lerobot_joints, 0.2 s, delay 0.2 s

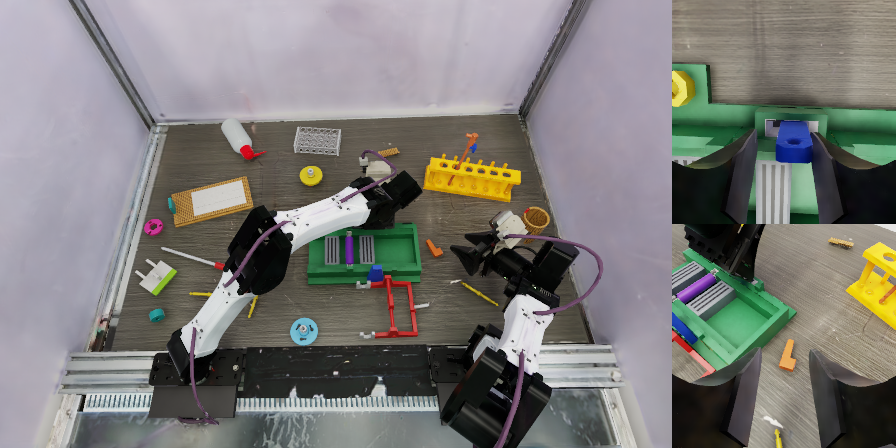R joints -37 46 16 -5 -73 -35, 238 -287 141, 76 63 -17, 64 -77 1, 41. L joints -55 137 118 -51 -32 -51, 350 -90 59, 60 6 -80, 3 -100 -5, 45. Camera -171 -29 950, 50 2 -87, -1 -100 -3
{"right_j1.pos": -37.4, "right_j2.pos": 46.2, "right_j3.pos": 16.0, "right_j4.pos": -4.7, "right_j5.pos": -73.4, "right_j6.pos": -34.6, "right_grip.pos": 47, "left_j1.pos": -55.5, "left_j2.pos": 137.4, "left_j3.pos": 118.5, "left_j4.pos": -51.2, "left_j5.pos": -32.0, "left_j6.pos": -50.7, "left_grip.pos": 51}

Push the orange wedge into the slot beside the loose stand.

{"right_j1.pos": -37.4, "right_j2.pos": 46.2, "right_j3.pos": 16.0, "right_j4.pos": -4.7, "right_j5.pos": -73.4, "right_j6.pos": -34.6, "right_grip.pos": 47, "left_j1.pos": -55.5, "left_j2.pos": 137.4, "left_j3.pos": 119.0, "left_j4.pos": -51.2, "left_j5.pos": -32.0, "left_j6.pos": -50.7, "left_grip.pos": 51}
